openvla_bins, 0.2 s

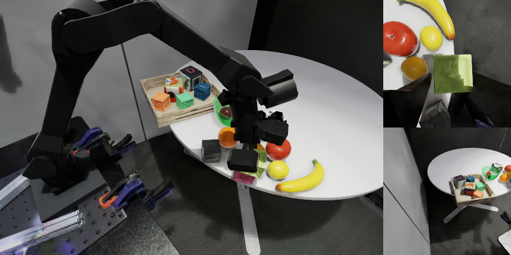R 158 79 495, 30 76 58, -37 65 -66, 67. Camera 501, 0 -71 -70

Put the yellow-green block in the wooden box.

128 128 128 128 128 128 171
